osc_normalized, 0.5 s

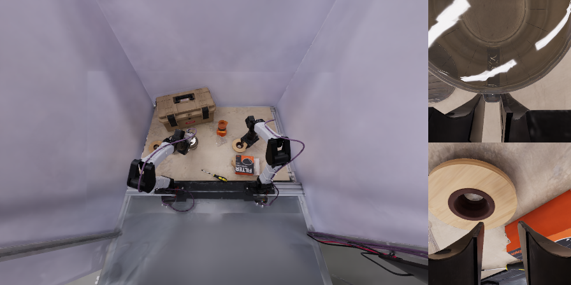R 305 -228 68, 3 -6 -100, -77 -64 2, 39. L 254 219 61, 36 -20 -91, -50 -86 -1, 15. Camera -162 16 961, 48 -1 -88, 0 -100 1

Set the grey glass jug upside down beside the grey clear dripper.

[0.000, 0.000, 0.000, 0.000, 0.000, 0.000, 0.10, 0.003, 0.002, -0.001, 0.008, 0.006, 0.000, 1.00]
